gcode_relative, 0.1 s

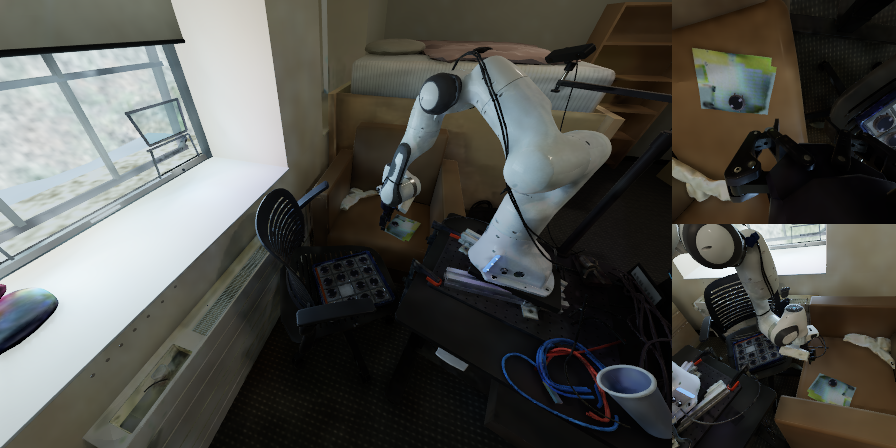R 446 -234 -185, -2 -1 -100, -10 99 -1, 79. Camera 117 684 618, 44 -63 -65, -82 -57 0

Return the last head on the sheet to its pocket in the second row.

G91 G1 X-1.5 Y-27.8 Z-4.9 A0.2 B0.0 C-0.1 S78.9
